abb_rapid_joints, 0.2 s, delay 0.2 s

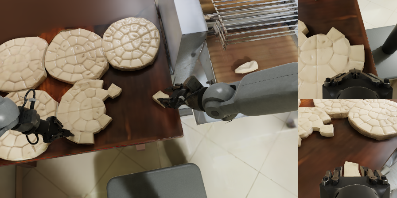R joints 53 55 -123 114 112 2 16, 492 -69 58, 45 42 -79, 68 -73 0, 49. L joints 136 27 -71 -88 -36 -9 53, 402 290 30, -8 -49 -87, -99 17 0, 0. Camera 138 47 947, 36 -6 -93, -17 -98 0
T_ROB_R: MoveAbsJ [53.0,55.0,-122.6,113.7,111.9,1.6,15.6], vmax, fine, tool0;
T_ROB_R: g_MoveTo 48.9;
T_ROB_L: MoveAbsJ [136.1,27.2,-71.0,-88.4,-35.8,-9.3,52.7], vmax, fine, tool0;
T_ROB_L: g_MoveTo 0.0;

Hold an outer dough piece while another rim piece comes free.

T_ROB_R: MoveAbsJ [54.2,54.5,-122.7,114.4,112.2,0.9,15.3], vmax, fine, tool0;
T_ROB_R: g_MoveTo 49.0;
T_ROB_L: MoveAbsJ [136.3,27.3,-71.0,-88.3,-35.7,-9.4,52.5], vmax, fine, tool0;
